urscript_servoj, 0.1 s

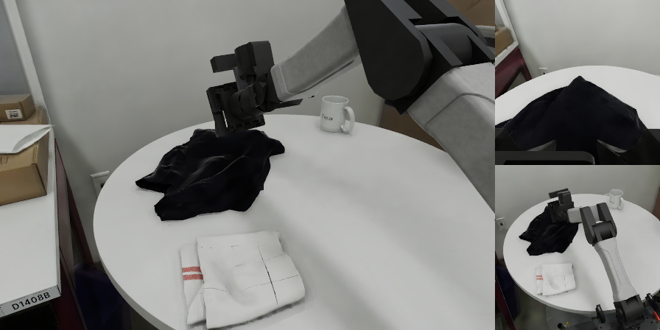R joints 17 146 113 8 0 -3, 649 197 114, 86 27 -43, 32 -95 4, 57. Camera -54 298 406, 86 -17 -47, -20 -98 0
servoj([0.2974, 2.5554, 1.9659, 0.1453, -0.0058, -0.0541])
rq_move(57)

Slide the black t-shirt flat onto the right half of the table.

servoj([0.2487, 2.8025, 2.3064, 0.1792, -0.0013, -0.0062])
rq_move(55)
